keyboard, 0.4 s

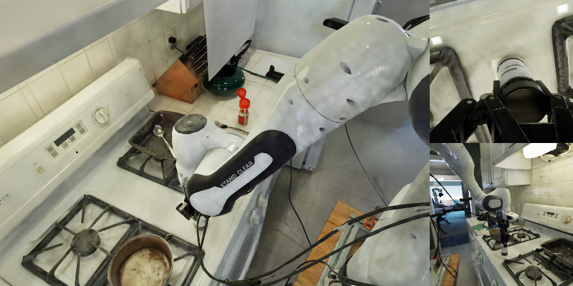R -45 716 421, 2 100 -1, -66 0 -75, 45. Camera 783, 0 71 70, 100 0 0

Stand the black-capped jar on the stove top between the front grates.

> z38
